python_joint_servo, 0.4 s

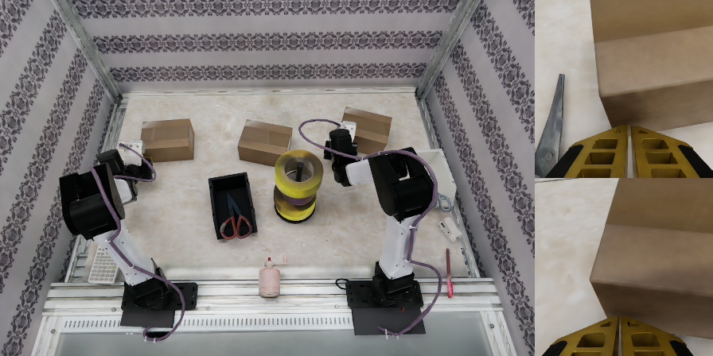R joints 15 115 52 27 22 15, 483 -236 42, 83 -16 -54, -19 -98 -1, 0. L joints 25 107 40 32 24 15, 426 407 42, 84 -9 -54, -10 -99 0, 0. Camera -169 3 961, 49 1 -87, -1 -100 -1
right.servo_j([0.266, 2.004, 0.914, 0.475, 0.376, 0.265])
right.gripper.move(0.000)
left.servo_j([0.435, 1.873, 0.704, 0.552, 0.420, 0.266])
left.gripper.move(0.000)

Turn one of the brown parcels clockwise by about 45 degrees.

right.servo_j([0.277, 2.260, 1.392, 0.127, 0.632, 0.491])
left.servo_j([0.430, 2.094, 1.079, 0.359, 0.520, 0.344])
